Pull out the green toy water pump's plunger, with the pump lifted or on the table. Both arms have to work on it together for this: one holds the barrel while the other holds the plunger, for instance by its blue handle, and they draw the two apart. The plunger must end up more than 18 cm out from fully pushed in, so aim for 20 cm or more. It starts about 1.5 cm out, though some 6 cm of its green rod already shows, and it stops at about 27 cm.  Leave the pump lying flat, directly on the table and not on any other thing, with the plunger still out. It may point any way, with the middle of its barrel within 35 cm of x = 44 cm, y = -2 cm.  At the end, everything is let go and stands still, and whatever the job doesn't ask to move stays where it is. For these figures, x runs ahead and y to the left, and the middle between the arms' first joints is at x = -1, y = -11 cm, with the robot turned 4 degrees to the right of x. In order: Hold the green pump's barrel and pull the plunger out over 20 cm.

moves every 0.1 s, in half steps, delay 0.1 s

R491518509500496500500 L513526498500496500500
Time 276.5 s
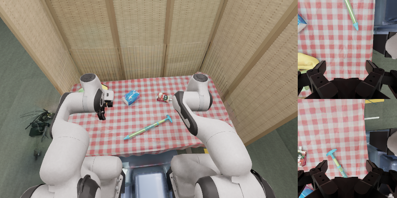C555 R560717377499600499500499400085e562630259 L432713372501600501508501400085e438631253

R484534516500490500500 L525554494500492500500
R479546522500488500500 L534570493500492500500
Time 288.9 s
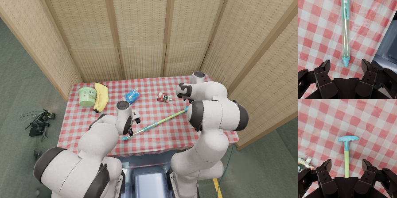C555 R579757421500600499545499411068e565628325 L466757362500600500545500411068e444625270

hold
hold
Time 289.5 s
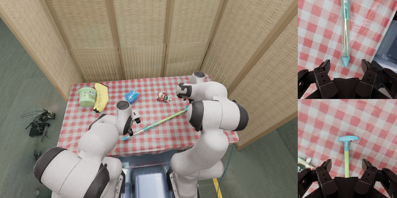C555 R579757421500600499545499411068e565628325 L466757362500600500545500411068e444625270

done
